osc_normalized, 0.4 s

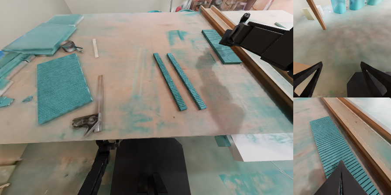R 803 -479 49, 68 -34 -65, -45 -90 1, 0. L 303 298 -350, 84 8 -53, 0 -99 -15, 100. Base. Camera 220 25 362, 50 0 -87, 0 -100 0

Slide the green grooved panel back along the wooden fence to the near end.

[-0.012, 0.041, -0.125, 0.001, -0.060, -0.009, 1.00, 0.000, 0.000, 0.000, 0.000, 0.000, 0.000, -0.99, 0.000, 0.000, 0.000]
